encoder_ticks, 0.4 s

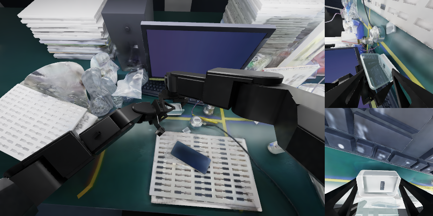R joints -55 3 91 -51 -87 -44 71, 558 -27 24, -24 -2 -97, 8 -100 0, 89. L joints 20 -24 -51 88 -72 -23 26, 501 -5 78, 31 -80 -52, -19 48 -86, 60. Torso joints 31. Base. Camera 219 24 606, 50 0 -87, -1 -100 -1
1422,2085,3079,1469,1059,1551,2856,89,2276,1778,1467,3054,1226,1792,2345,60,31,0,0,2048

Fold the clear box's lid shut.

1427,2084,3079,1471,1058,1552,2861,86,2267,1774,1457,3074,1218,1803,2340,60,31,0,0,2048
